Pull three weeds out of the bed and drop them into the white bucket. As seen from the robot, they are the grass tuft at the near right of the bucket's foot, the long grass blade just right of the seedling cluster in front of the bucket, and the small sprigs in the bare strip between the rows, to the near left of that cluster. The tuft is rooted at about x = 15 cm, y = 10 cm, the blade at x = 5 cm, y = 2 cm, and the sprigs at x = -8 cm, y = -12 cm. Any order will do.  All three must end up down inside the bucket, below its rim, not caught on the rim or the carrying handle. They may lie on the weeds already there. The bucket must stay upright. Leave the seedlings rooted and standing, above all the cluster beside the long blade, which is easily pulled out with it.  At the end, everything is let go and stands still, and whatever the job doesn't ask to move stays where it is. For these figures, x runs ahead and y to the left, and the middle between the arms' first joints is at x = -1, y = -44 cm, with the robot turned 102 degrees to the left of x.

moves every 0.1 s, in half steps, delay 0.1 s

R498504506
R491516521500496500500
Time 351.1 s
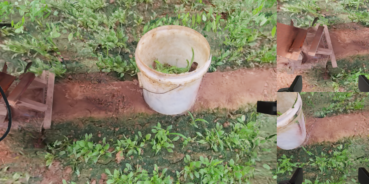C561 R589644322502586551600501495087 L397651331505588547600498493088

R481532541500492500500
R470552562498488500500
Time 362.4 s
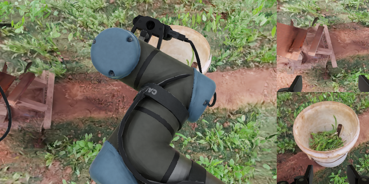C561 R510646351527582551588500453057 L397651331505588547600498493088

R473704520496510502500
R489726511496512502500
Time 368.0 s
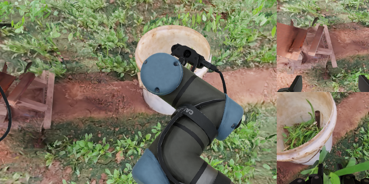C561 R532656350528587540583500444024 L397651331505588547600498493088

R502422582
R503436572498496502490
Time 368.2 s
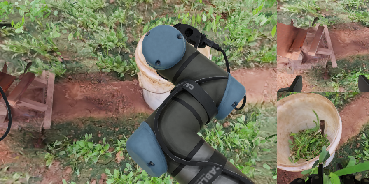C561 R532650356527587540584500445024 L397651331505588547600498493088

R503466542
R501486518
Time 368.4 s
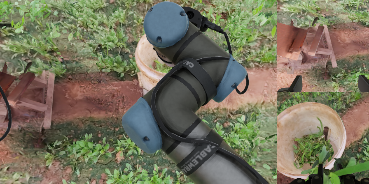C561 R533646361526588540584500446024 L397651331505588547600498493088

hold
hold
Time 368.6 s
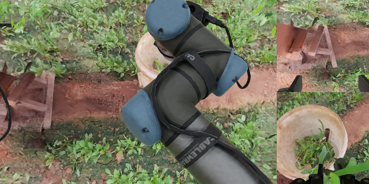C561 R532646361526588540584500446024 L397651331505588547600498493088

R497514514
R490550555498498500490
R487600603496494502490
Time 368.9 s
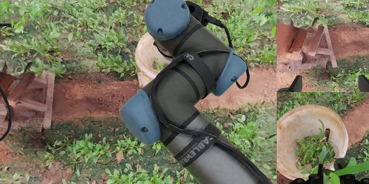C561 R532649364526588540584500446024 L397651331505588547600498493088

R492640639494492502490
R506658642494492502490
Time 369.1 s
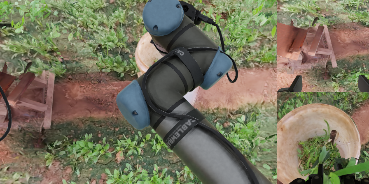C561 R531660376524589539585500448024 L397651331505588547600498493088

R517646625496492502490
R520604583498494502490
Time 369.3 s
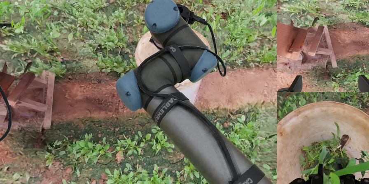C561 R532675389522590538587500450024 L397651331505588547600498493088

R513550537
R505514508
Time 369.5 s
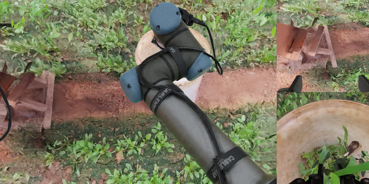C561 R533681394521590539587500451024 L397651331505588547600498493088

hold
hold
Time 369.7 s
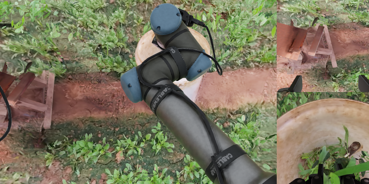C561 R533681393521590539587500451024 L397651331505588547600498493088

hold
R500494500500500500534
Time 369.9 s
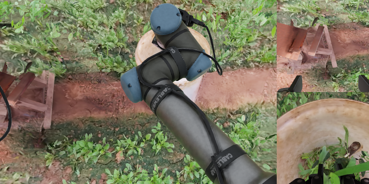C561 R533681393521590539587500451024 L397651331505588547600498493088

R500488500500500500534
R498468496500500500534
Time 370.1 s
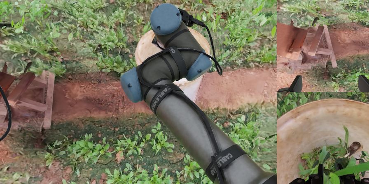C561 R533681393521590538587500451032 L397651331505588547600498493088

R495452490500500500525
R484426473500498500513
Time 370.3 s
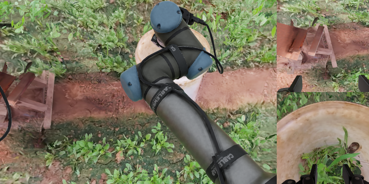C561 R533677393521590538587500451055 L397651331505588547600498493088

R477414458
R468408442498496500500
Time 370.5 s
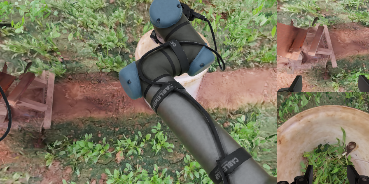C561 R531670389521590538588500452057 L397651331505588547600498493088

R465416436498496500500
R461422431498494502500
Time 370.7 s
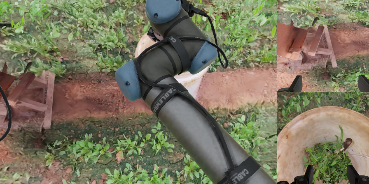C561 R527660382521590538589499454057 L397651331505588547600498493088

R461426429498494502500
R459428425498494502500
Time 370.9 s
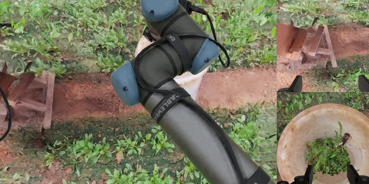C561 R524654376519591538589500455057 L397651331505588547600498493088

R456432423498494500500
R461442431
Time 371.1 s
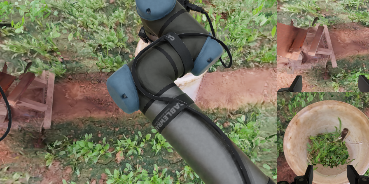C561 R521649370518591537590500457057 L397651331505588547600498493088

R468452440498496500500
R483472465
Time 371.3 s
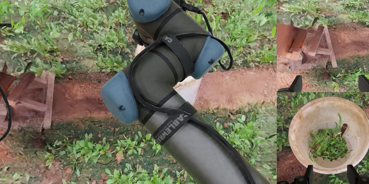C561 R518645365518591537591499458057 L397651331505588547600498493088

R493486484
hold
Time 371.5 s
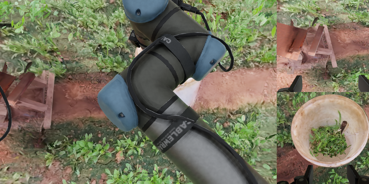C561 R517643363518591537591499458057 L397651331505588547600498493088

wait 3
R492512499
R468544496
R437590488
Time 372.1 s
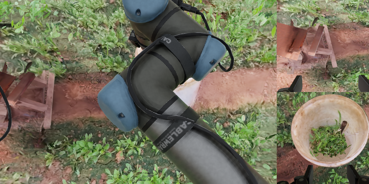C561 R515645363518591537591499458057 L397651331505588547600498493088

R410638478
R395678459498500502500
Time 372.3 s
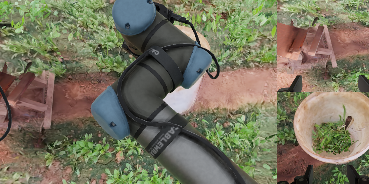C561 R508656361518591537591499458057 L397651331505588547600498493088

R391708440
R400724417
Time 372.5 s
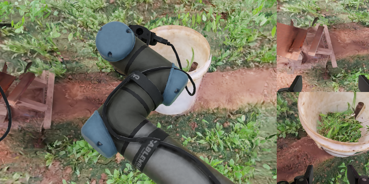C561 R497675356517592536591500458057 L397651331505588547600498493088

R419732397
R444728382
